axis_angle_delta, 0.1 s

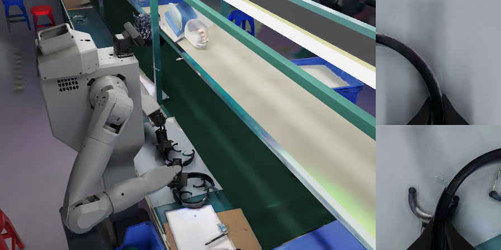R 254 -196 59, 21 47 -86, 91 -42 0, 12. L 272 33 38, -2 -47 -88, -100 3 0, 12. Camera -184 -1433 1304, 31 77 -56, 93 -37 0

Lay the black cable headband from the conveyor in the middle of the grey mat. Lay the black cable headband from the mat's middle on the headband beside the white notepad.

right position: 0.2 0.0 -0.7; rotation: -0.09 -0.81 -0.58 0.4; gripper: 0.0
left position: -0.5 0.0 -0.9; rotation: -0.49 0.87 -0.04 0.4; gripper: 0.0
